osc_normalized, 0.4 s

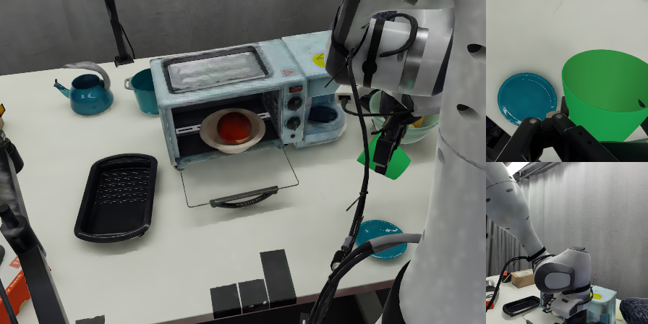R 473 -158 117, 0 2 -100, 75 -66 -1, 68. Camera -109 197 722, 72 -9 -69, -15 -99 -4

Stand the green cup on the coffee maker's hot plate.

[0.008, 0.183, -0.124, 0.323, -0.095, -0.100, 0.37]
